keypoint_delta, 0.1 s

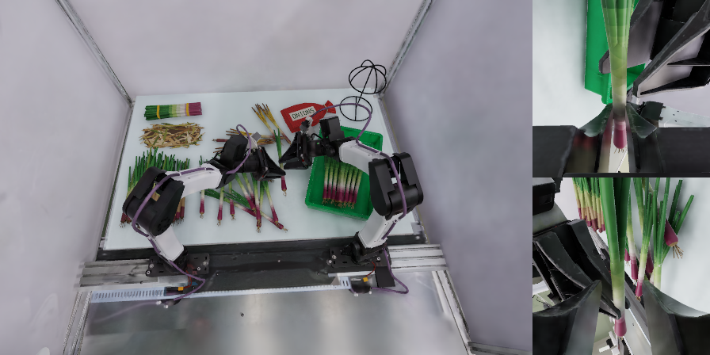R 58 833 485, -90 43 10, 44 90 3, 42. L 42 833 443, 87 43 26, 43 -90 3, 13. Camera 963, -1 89 45, 100 1 0

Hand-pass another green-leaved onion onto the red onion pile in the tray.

R493502501499496504498497504 L500500500498504500502496500
